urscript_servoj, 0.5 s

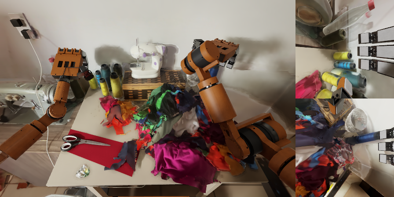R joints 160 -104 -106 -55 -63 78 52, 730 -295 268, 1 24 -97, 12 96 24, 114, tips -129 -30 147, -227 -163 111, -203 -195 108, -175 -220 96. L joints -124 -60 -51 74 -86 34 -125, 772 356 211, 29 -1 -96, 65 74 19, 50, tips -132 59 130, -144 116 128, -119 143 128, -94 166 117. Torso joints 599. Base. Camera 83 0 679, 71 0 -70, 0 -100 -1
servoj([2.7927, -1.8163, -1.8457, -0.9649, -1.0947, 1.3611, 0.9107]) # right
rq_move(0) # right
set_thumb([-0.129, -0.030, 0.147]) # right
set_index([-0.227, -0.163, 0.111]) # right
set_middle([-0.203, -0.195, 0.108]) # right
set_ring([-0.175, -0.220, 0.096]) # right
servoj([-2.1650, -1.0529, -0.8857, 1.2949, -1.4989, 0.5974, -2.1766]) # left
rq_move(150) # left
set_thumb([-0.132, 0.059, 0.130]) # left
set_index([-0.144, 0.116, 0.128]) # left
set_middle([-0.119, 0.143, 0.128]) # left
set_ring([-0.094, 0.166, 0.117]) # left
set_torso([0.599])
set_base([0.000, 0.000, 0.0000])

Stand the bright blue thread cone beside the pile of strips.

set_index([-0.226, -0.162, 0.111]) # right
set_middle([-0.203, -0.194, 0.109]) # right
rq_move(151) # left
set_middle([-0.119, 0.142, 0.128]) # left
set_ring([-0.094, 0.167, 0.117]) # left
set_base([0.024, 0.000, 0.0000])
